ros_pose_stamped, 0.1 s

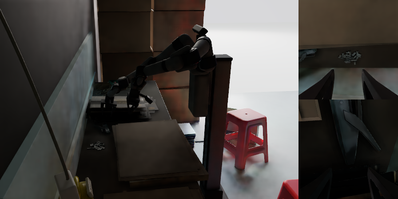R 573 -72 91, 21 0 -98, 98 3 21, 52. L 430 184 215, 27 0 -96, 0 100 0, 38. Camera 485 1799 872, -10 -93 -34, -99 10 0
right_pose: {position: {x: 0.5734, y: -0.0721, z: 0.0912}, orientation: {x: 0.692, y: 0.714, z: 0.072, w: 0.075}}
right_gripper: {position: 0.0516}
left_pose: {position: {x: 0.4296, y: 0.1839, z: 0.2152}, orientation: {x: -0.001, y: 0.991, z: -0.002, w: 0.135}}
left_gripper: {position: 0.0385}

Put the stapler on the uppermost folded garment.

right_pose: {position: {x: 0.5777, y: -0.0719, z: 0.0794}, orientation: {x: 0.693, y: 0.713, z: 0.075, w: 0.077}}
right_gripper: {position: 0.0532}
left_pose: {position: {x: 0.4297, y: 0.1840, z: 0.2152}, orientation: {x: -0.001, y: 0.991, z: -0.002, w: 0.135}}
left_gripper: {position: 0.0397}
